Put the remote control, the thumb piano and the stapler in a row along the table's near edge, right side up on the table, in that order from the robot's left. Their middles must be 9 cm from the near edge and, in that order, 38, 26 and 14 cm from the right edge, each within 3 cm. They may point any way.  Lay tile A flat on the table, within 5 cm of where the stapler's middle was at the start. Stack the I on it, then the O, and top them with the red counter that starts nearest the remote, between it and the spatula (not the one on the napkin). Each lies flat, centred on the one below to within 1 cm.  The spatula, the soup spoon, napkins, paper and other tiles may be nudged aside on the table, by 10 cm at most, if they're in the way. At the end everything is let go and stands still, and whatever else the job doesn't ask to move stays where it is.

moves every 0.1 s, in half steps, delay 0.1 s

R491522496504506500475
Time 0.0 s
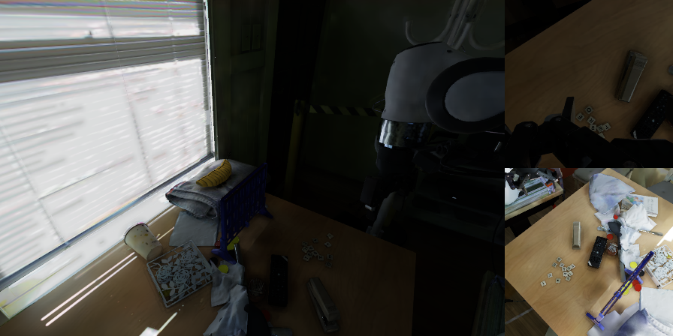C534 R581600352504598480412494454088e671500296

R481546493508510501475
R468570488511514500478
R462586481511514500488
R458594480509514499500
R467570485504512500500
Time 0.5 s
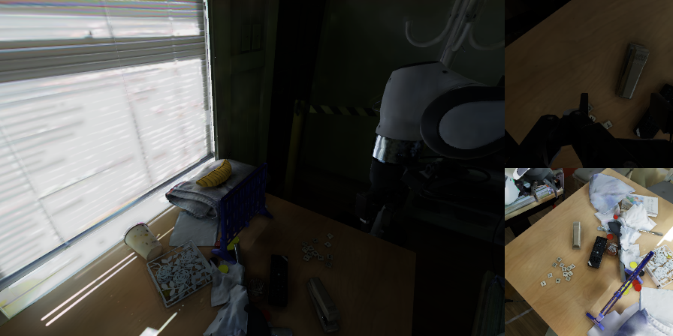C534 R578609351503599485409496458063e668500297

R467568485504512500500
R464570488506512502500
R459580484507514503500
R465568485506510500500
R466572483506510500500
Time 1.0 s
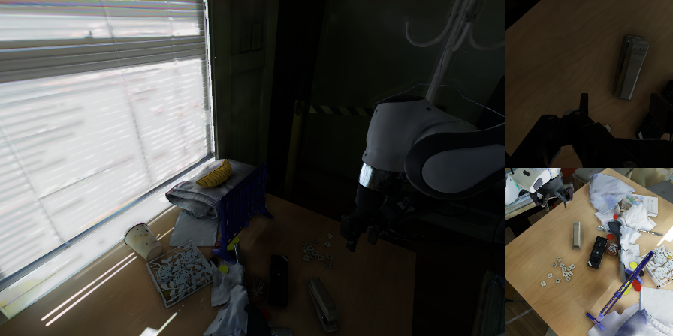C534 R572623349502599489407497464063e661499302

R463576486506512500500
R460584487509512499500
R467570490507510498500
R466574487507510498500
R464574488506510500500
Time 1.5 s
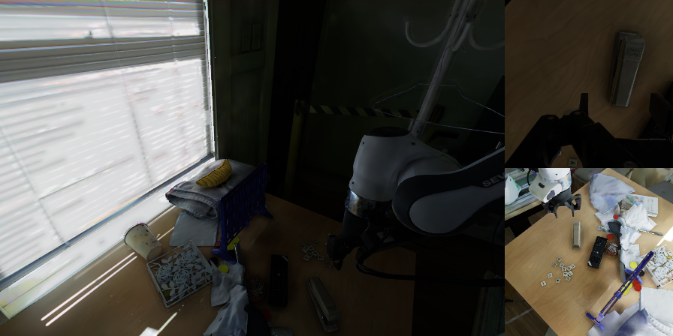C534 R566638346501600492405499470063e651501309

R462574488508510501500
R464570488506510500500
R466562487506508500500
R469550491504508500500
R471540493504508500500
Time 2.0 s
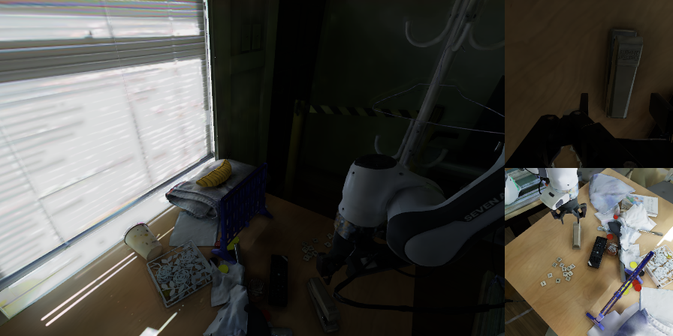C534 R563649344501600496403500475063e642503316

R469530497504506501500
R471524498504506501500
R475520499504506501500
R477520500504506501500
R478520502
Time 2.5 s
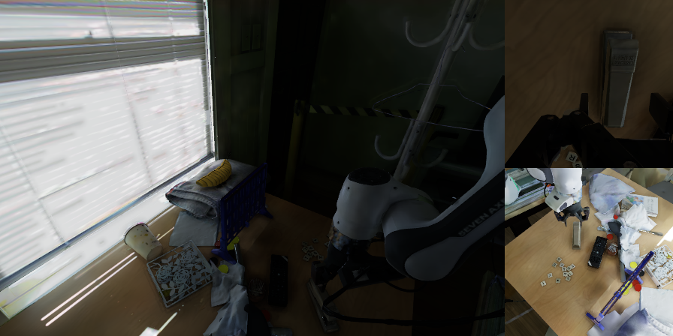C534 R560654342501600498403500478063e638505319

R478518502
R481514506
R483508506
R485504507
R486502508
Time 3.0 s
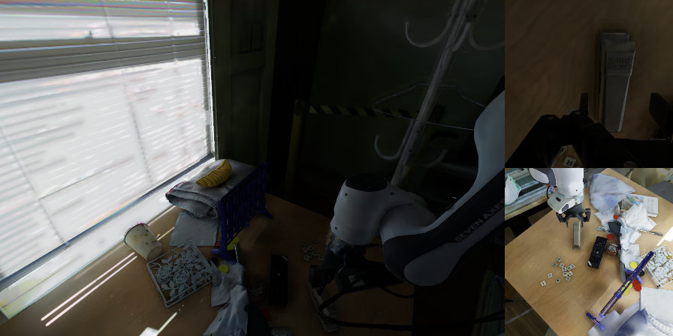C534 R559656342500600498402500479063e635506321

R487502506
R487502506
R490502505
R492502504
R495502502
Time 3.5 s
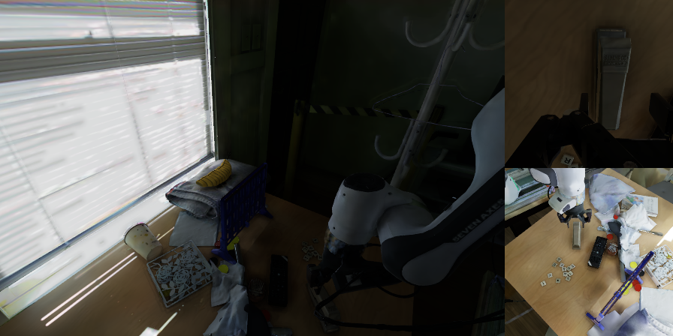C534 R558657343500600499402500479063e635506321

hold
hold
hold
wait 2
R502520505
R503542510500502500500
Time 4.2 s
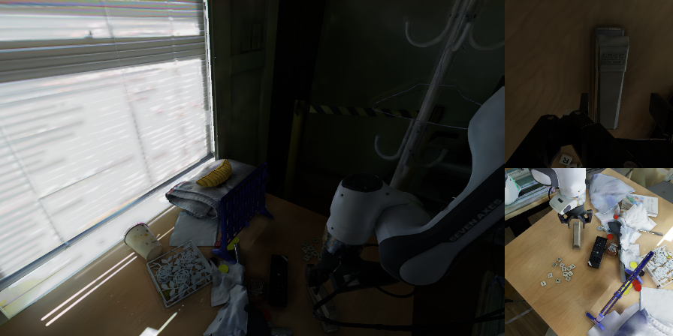C534 R557657343500600500402500479063e633508323

R504564508
R503576503
R500568500
R496558499
R492546499
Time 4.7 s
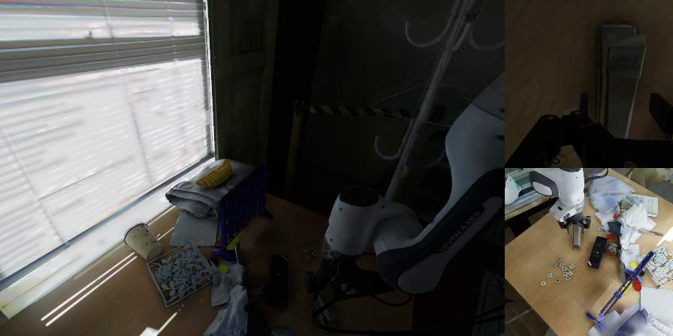C534 R559667344500600500402500480063e628511327

R491538501
R493530502
R496522500
R497518501
R498516499
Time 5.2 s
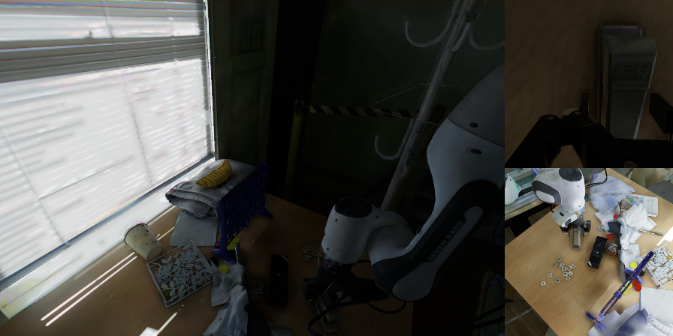C534 R558674344500600499402500480063e622515330

R500516500
R501518498
R501514498
R500510500
R498504499
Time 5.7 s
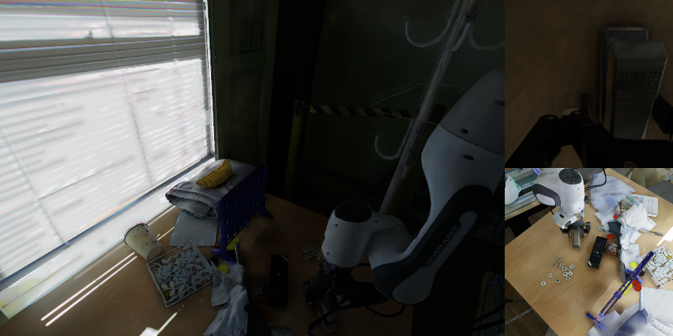C534 R559677344500600499402500480063e620517330

hold
hold
hold
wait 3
R500500500500502500460
R500500500500502500460
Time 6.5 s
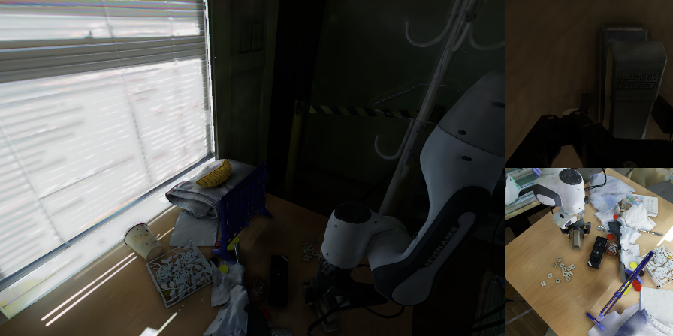C534 R558677344500600499402500481060e620517330

R500500500500500500460
R500500500500500500460
R500500500500500500460
R500500500500500500463
R500500500500500500463
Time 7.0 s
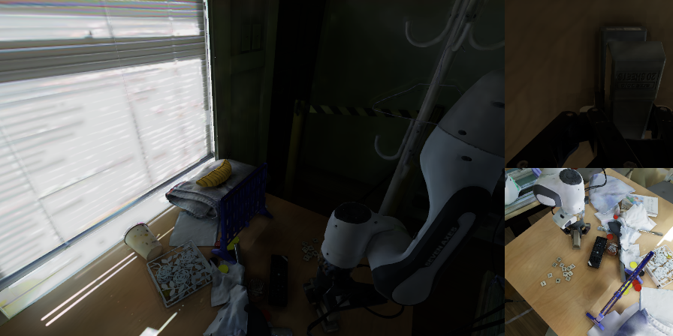C534 R558677344500600499402500481038e620517330

R500500500500500500463
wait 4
R500478500
R500456500
R523428513
R548400525
R581408535501488498490
R606426542501476496490
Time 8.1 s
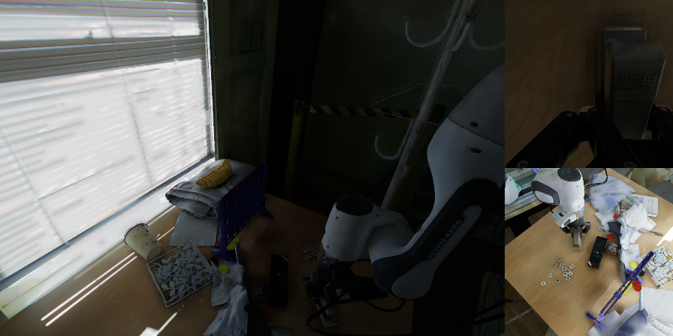C534 R558671346499600500402499481038e624514329

R613450536500470496490
R614468532498466495490
R610476531497464497490
R598480528499464497490
R598480530500464500490
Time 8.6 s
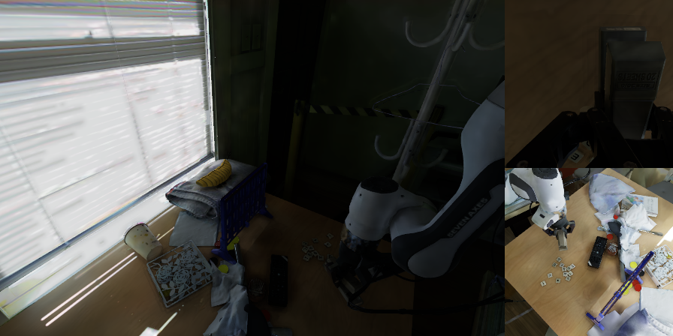C534 R575666355501600500407500463038e635508327

R595480531499462502490
R591480532501464503490
R594480535501462503490
R595482536501462503490
R592482535501464503490
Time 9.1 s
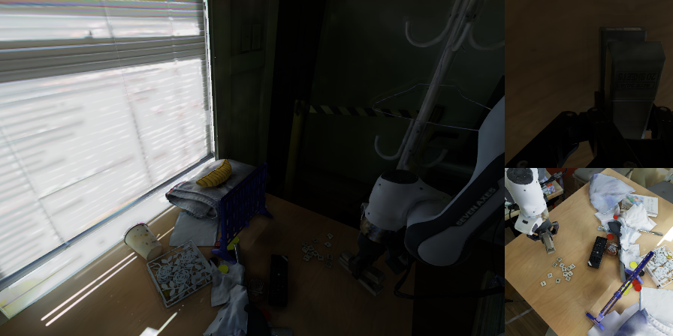C534 R590665362501600499418500443038e642506327

R593484537501464503490
R597486539501462503490
R593486537502464501490
R593500537504462501490
R585510534504462501490
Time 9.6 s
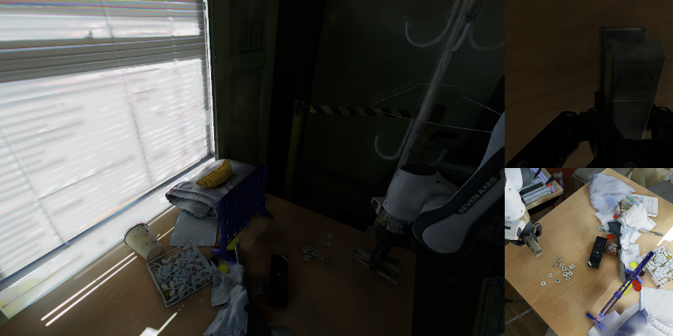C534 R605665370501600499433500426038e647504328

R577516529502464501490
R557530519502474501490
R535536509499482502490
R521540501499490502490
R513538499499492502490
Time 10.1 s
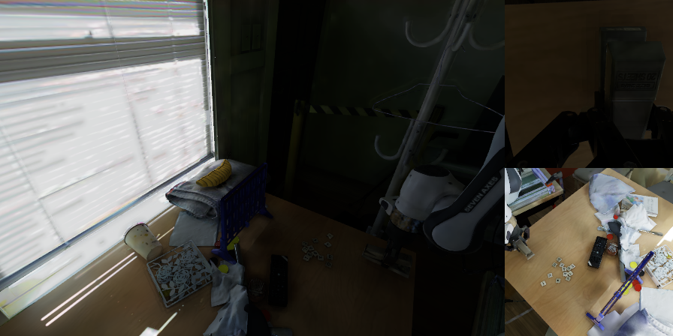C534 R616670374501600500446500416038e648506333

R508530501
R501524503
R496520505
R494518504
R496520505
